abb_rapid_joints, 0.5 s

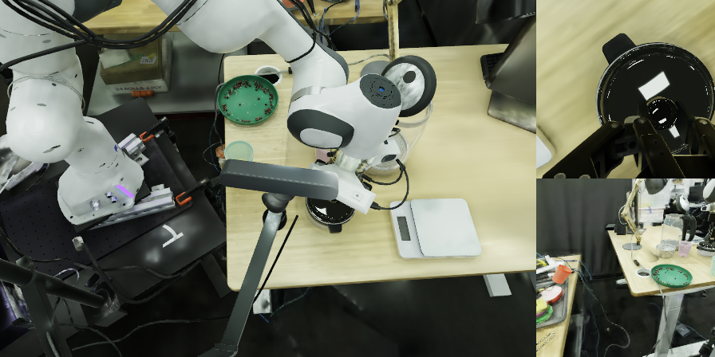R joints -23 21 -18 -120 4 137 -68, 427 -386 90, -8 -4 -100, -43 90 0, 30. Camera 108 -578 836, 26 38 -89, 83 -55 1
MoveAbsJ [-22.9,20.8,-18.2,-119.7,3.9,137.0,-68.3], vmax, fine, tool0;
g_MoveTo 29.7;

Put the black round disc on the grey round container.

MoveAbsJ [-22.9,20.5,-18.2,-119.6,3.7,136.5,-68.2], vmax, fine, tool0;
g_MoveTo 51.0;
